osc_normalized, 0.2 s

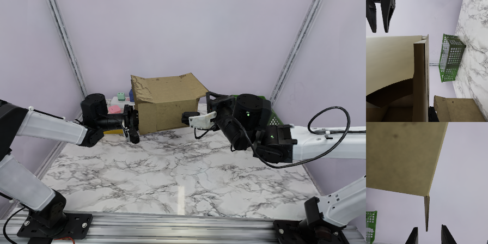R 255 -62 351, 95 31 -1, -5 17 98, 24. L 284 133 233, 19 -98 -2, -7 1 -100, 2. Camera -207 31 640, 77 -2 -64, 1 -100 5

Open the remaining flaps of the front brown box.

[-0.130, -0.063, -0.016, 0.016, 0.017, -0.037, 0.48, 0.003, 0.000, 0.001, 0.006, 0.002, -0.002, 1.00]
